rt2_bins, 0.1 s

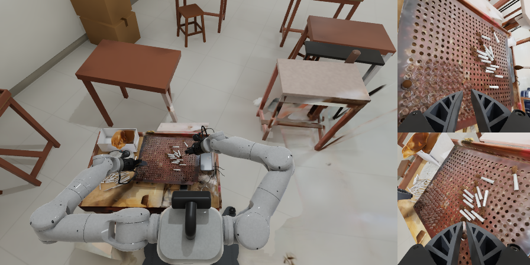R 447 41 178, 15 67 -73, 54 -67 -51, 6. L 390 282 141, 38 -60 -71, -2 -77 64, 21. Camera -129 -11 1255, 56 -1 -83, 1 -100 2

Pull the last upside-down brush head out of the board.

0 131 125 124 113 129 128 255 128 135 124 143 128 128 195
